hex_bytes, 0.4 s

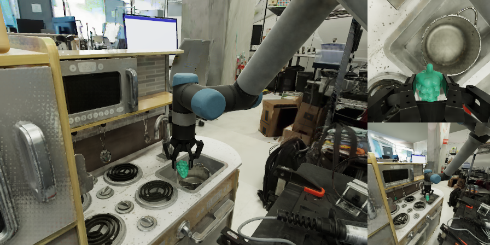R 9 402 670, 0 100 0, 99 0 11, 40. Camera 466, 1 35 94, 100 -3 0

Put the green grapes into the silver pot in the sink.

8FE92582C8038034AEAC5
